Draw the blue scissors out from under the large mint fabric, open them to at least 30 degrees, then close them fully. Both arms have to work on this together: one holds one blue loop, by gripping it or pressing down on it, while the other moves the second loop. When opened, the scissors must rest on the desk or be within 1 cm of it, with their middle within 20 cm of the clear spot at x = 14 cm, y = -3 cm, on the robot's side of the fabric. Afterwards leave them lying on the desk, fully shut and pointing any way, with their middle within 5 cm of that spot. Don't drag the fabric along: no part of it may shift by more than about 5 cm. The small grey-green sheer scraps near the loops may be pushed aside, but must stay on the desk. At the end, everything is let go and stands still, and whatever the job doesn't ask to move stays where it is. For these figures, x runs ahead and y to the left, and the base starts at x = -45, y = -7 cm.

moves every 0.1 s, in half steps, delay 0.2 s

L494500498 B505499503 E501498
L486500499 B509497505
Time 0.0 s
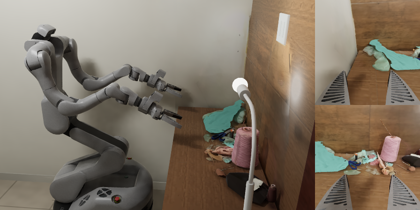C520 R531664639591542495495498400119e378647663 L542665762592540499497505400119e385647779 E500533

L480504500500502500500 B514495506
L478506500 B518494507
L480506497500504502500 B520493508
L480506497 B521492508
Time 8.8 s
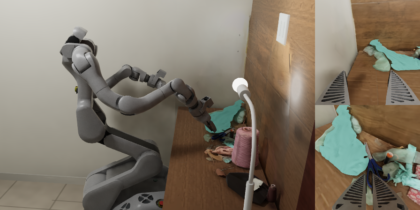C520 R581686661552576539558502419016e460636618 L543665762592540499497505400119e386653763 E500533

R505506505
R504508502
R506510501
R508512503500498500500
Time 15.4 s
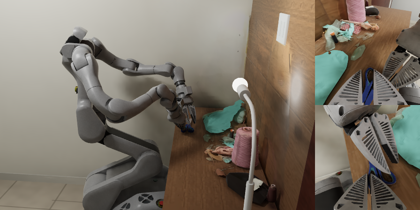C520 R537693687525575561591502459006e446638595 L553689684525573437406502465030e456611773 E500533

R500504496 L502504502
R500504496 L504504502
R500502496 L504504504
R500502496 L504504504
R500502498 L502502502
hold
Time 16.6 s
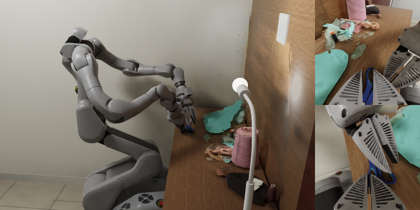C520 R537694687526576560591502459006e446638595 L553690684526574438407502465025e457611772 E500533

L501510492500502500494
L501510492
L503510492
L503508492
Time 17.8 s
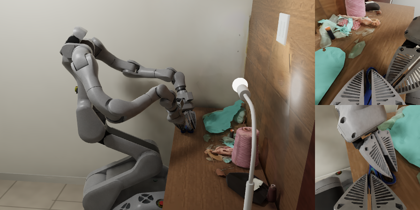C520 R537694687526576560591502459006e446638595 L554697682525574438406502465018e458613768 E500533

L500508500
L500506498
L500502498500500500495
L500500498500500500495
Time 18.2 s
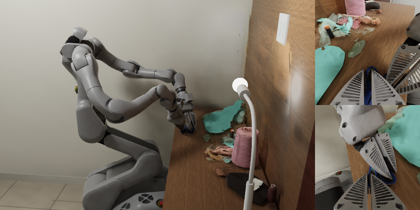C520 R537694687526576560591502459006e446638595 L554698682525574438406502465018e458613768 E500533

L500500500500500500495
L500500500500500500495
L500500500500500500495
L500500498500500500495
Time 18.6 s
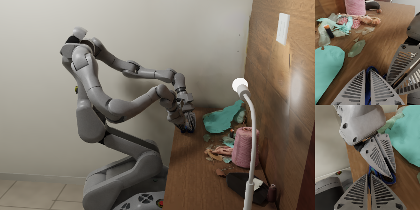C520 R537694687526576560591502459006e446638595 L554698682525574438406503465011e458613768 E500533

L500500500500500502495
L500500500500500502495
L498500498500500500507
hold
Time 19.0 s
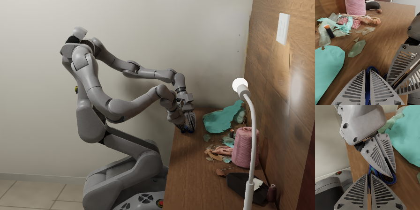C520 R537694687526576560591502459006e446638595 L554698682525574438406502465010e458613768 E500533

hold
hold
hold
L506500501500492502500
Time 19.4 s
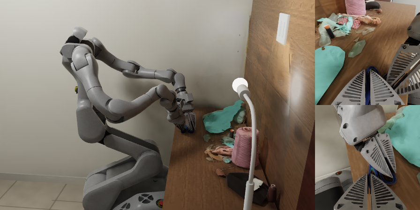C520 R537694687526576560591502459006e446638595 L554698682526574438406503465010e457614768 E500533

L512500501500484502500
L518500504500476502500
L521502507498472500500
L521502507498470500500
L517504506500470502500
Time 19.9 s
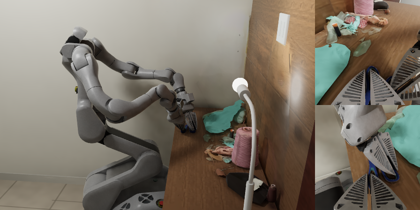C520 R537694687526576560591502459006e446638595 L559698683535574442413503451010e455617767 E500533

L515504506500470502500
L513506506500472502500
L504506500500482502500
L502506498498486502500
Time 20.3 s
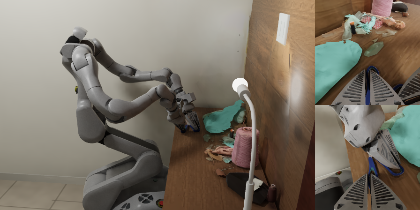C520 R537694687526576560591502459006e446638595 L563698686547574452426504433010e452623765 E500533

L506504503498484502500
L506504503500482502500
L502504498500488502500
L502504498500488502500
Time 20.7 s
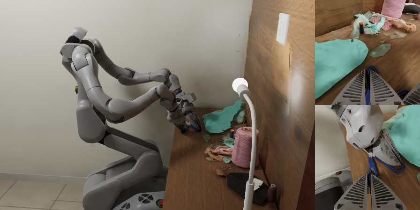C520 R537694687526576560591502459006e446638595 L565698688552574458434503425010e450627762 E500533

L504504502498484502500
L502504500498488502500
L496504496
L496504496
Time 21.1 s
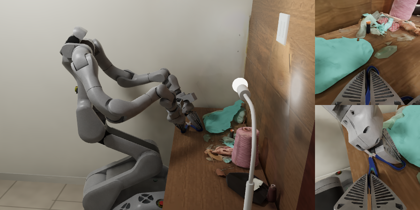C520 R537694687526576560591502459006e446638595 L567698689556574462441503420010e449629760 E500533

L496504496
L496502496
L496502496
L496502496
L496502498
L496502498
L493502493500508502500
L487502488500516502500
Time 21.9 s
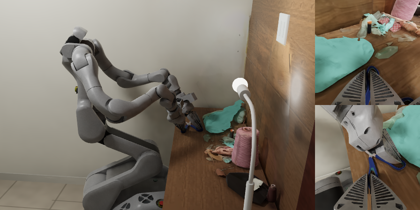C520 R537694687526576560591502459006e446638595 L567698689556574462441503419010e449629760 E500533

L487502488500522500500
L485500488500524500500
L481500490498526500500
L481500492498528502500
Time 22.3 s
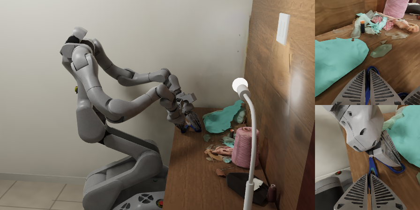C520 R537694687526576560591502458006e446638595 L564698686550574455430503428010e451626763 E500533

L481500492500528502500
L481500494500526500500
L480500496500526500500
L480500496500528500500
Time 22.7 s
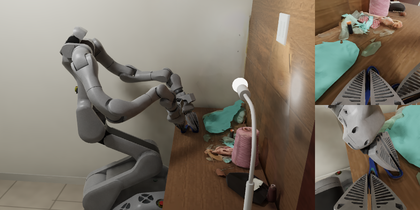C520 R537694687526576560591502458006e446638595 L560698683540574446418502443010e454620767 E500533

L480500496500528500500
L480500498500526500500
L488500501500516500500
L490500501500514500500
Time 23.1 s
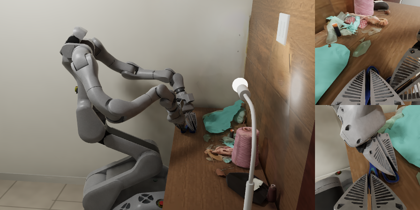C520 R537694687526576560591502458006e446638595 L556698682529574439409502459010e457615768 E500533

L488500501500516500500
L486500500500518500500
L492500501500512500500
L492500501500512500500
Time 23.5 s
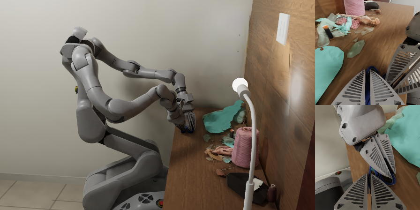C520 R537694687526576560591502458006e446638595 L553698681522574436405502469010e459612767 E500533

L488500501500516500500
L490500499500512500500
L494500499
L494500497
